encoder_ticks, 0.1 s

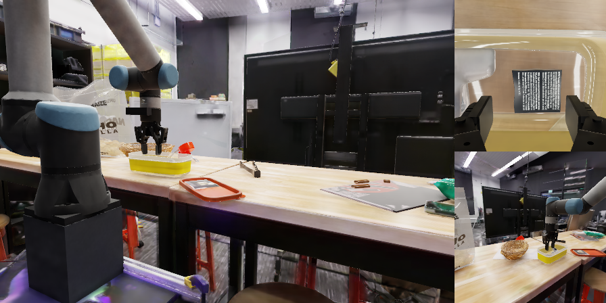R joints -181 -89 131 -132 -90 -185, 398 128 85, 0 0 -100, -7 100 0, 52. Camera -383 -571 211, 89 44 -12, 44 -90 1
-10,1036,3542,547,1025,-53,52

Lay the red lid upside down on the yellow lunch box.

-149,887,3571,665,1061,-169,52
